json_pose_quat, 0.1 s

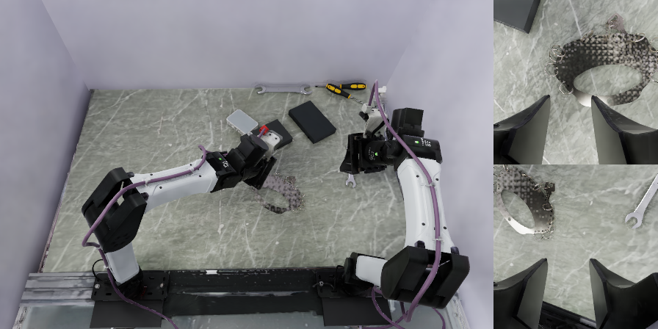R 269 -293 210, 53 33 -78, 26 -94 -22, 43. L 297 -47 120, 56 -45 -70, -62 -79 1, 42. Camera -178 11 957, 52 -3 -86, -2 -100 2
{"right": {"position": [0.269, -0.293, 0.210], "rotation": [0.147, -0.939, -0.093, -0.297], "gripper": 0.043}, "left": {"position": [0.297, -0.047, 0.120], "rotation": [0.130, 0.872, -0.300, 0.365], "gripper": 0.042}}

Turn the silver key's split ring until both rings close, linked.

{"right": {"gripper": 0.044}, "left": {"position": [0.291, -0.020, 0.130], "rotation": [0.124, 0.873, -0.308, 0.357]}}
